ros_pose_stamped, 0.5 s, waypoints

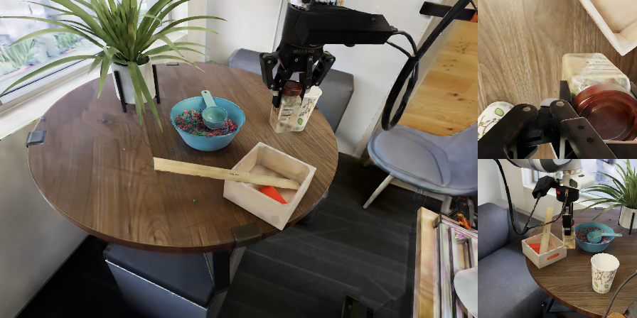R 556 66 157, 1 -4 -100, 67 74 -2, 44. Camera 423 523 399, 33 -67 -66, -85 -51 10
pose: {position: {x: 0.5558, y: 0.0664, z: 0.1567}, orientation: {x: 0.360, y: 0.933, z: -0.016, w: 0.011}}
gripper: {position: 0.0441}

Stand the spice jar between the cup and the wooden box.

pose: {position: {x: 0.5670, y: 0.0405, z: 0.1062}, orientation: {x: 0.344, y: 0.939, z: -0.001, w: -0.002}}
gripper: {position: 0.0042}
